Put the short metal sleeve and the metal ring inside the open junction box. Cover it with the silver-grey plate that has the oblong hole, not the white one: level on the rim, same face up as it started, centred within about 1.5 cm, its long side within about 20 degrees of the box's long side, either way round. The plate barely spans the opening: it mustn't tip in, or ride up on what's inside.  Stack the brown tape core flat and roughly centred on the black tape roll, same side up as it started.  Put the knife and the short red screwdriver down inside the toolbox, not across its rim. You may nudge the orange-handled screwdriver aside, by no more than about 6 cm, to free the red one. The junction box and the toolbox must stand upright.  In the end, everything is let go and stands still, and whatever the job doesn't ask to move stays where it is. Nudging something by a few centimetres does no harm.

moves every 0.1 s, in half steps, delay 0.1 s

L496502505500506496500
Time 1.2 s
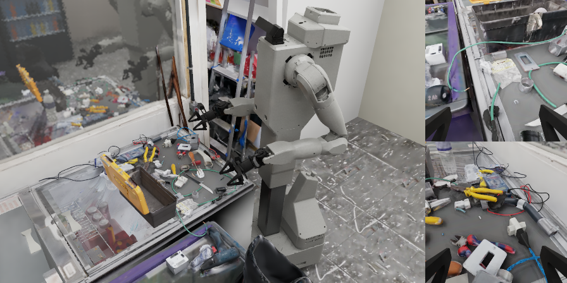C534 R468788715412534467465500594089e619780765 L513791598414537465463503593089e660779660

R499504503 L490506511498512489500
R500504504 L481510519496526479491
R500504504 L471508525494536471491
L463504525491542466486
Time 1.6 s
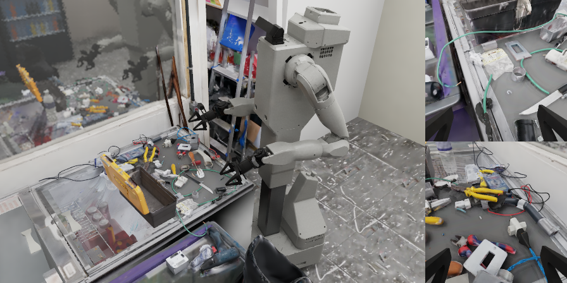C534 R468788715412534467465500594089e619780765 L512795602415547476476506597082e660779652

L461504524488546465492
L461508528489550462487e446492322
L460512531488552458492e428480305
L459518529487556452487e414444250
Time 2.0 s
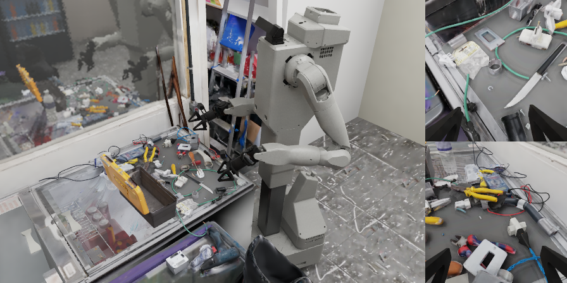C534 R468788715412534467465500594089e619780765 L506796608422563496504512599065e654779628

L462522523486560446492e362320099
L469516521488550453495e371324141
L470530520484562439491e320276123
L472538512480572428491e266226115
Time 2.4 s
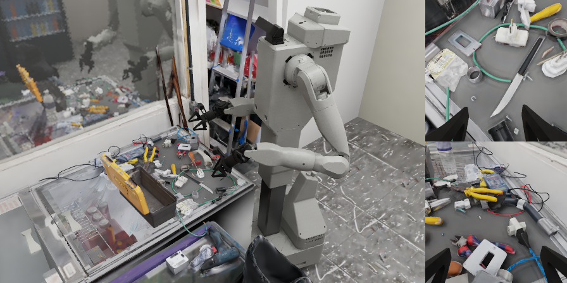C534 R468788715412534467465500594089e619780765 L500796616428569508522511597052e646775606

L474550504474578420488e226196133
L479564492469584411493e191172157
L488588477466584406492e186172188
L497610460463584401500e184176215
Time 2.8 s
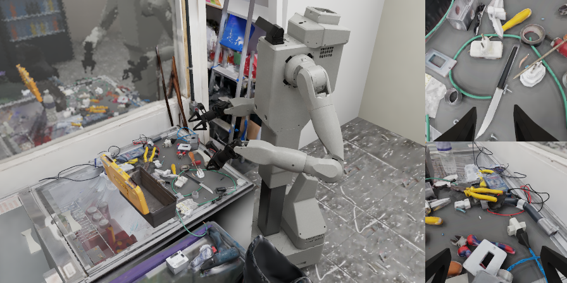C534 R468788715412534467465500594089e619780765 L493795627434572520539510592037e633769589

L509624434461574405500e207188238
L518638410460566407500e230198259
L525640387459558413500e252204274
L530640365457548418500e274214291
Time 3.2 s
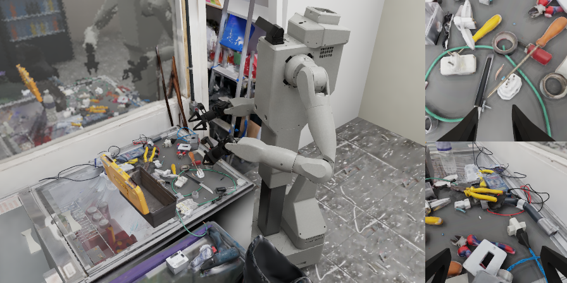C534 R468788715412534467465500594089e619780765 L489797639442576530553507584034e620765580

L534634353458542423500e295224309
L536630340458534427500e315234322
L536620328459528433500e337248339
L535608322460522438500e357264353
